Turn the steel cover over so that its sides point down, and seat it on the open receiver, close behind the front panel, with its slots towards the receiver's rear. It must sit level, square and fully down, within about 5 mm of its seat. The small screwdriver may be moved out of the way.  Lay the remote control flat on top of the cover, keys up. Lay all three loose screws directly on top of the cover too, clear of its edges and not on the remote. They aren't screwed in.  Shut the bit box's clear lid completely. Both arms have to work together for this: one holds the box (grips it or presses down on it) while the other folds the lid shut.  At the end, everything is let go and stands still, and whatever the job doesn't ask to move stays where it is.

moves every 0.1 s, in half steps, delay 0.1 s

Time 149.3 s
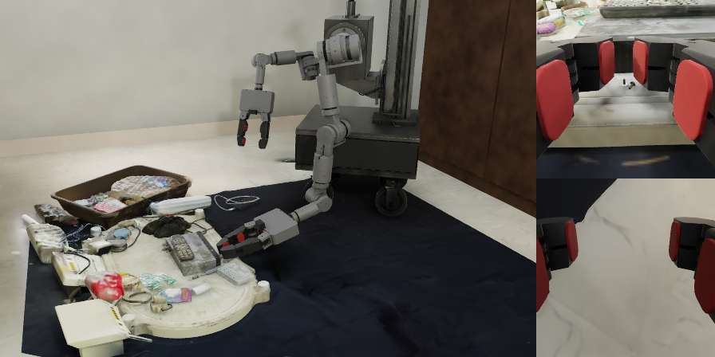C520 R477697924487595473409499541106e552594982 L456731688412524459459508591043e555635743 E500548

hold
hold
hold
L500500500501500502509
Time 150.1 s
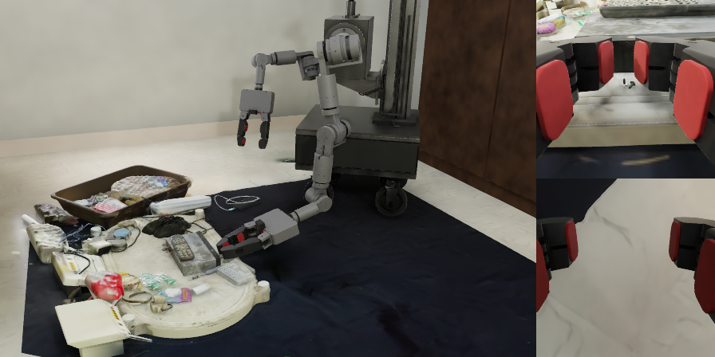C520 R477697924487595473409499541106e552594982 L456731688412524459459508591044e555635743 E500548

hold
hold
hold
L500502500500500500508
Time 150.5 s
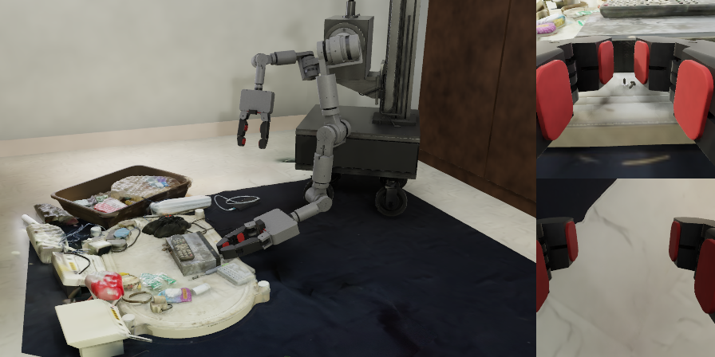C520 R477697924487595473409499541106e552594982 L456731688412524459459508591044e555635743 E500548

hold
hold
hold
L500500500501500502506
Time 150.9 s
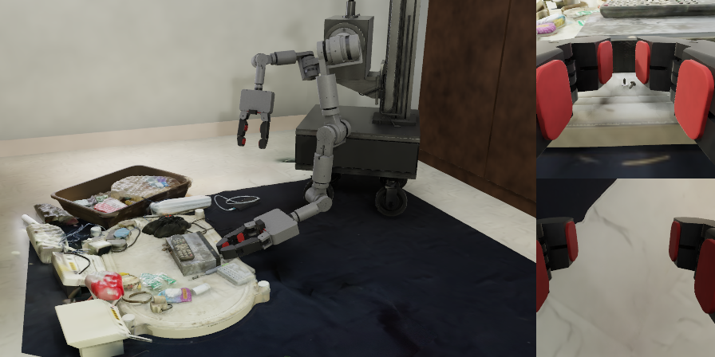C520 R477697924487595473409499541106e552594982 L456731688412524459459508591045e555635743 E500548

hold
hold
L500502500498500501505
L500502500498500501507
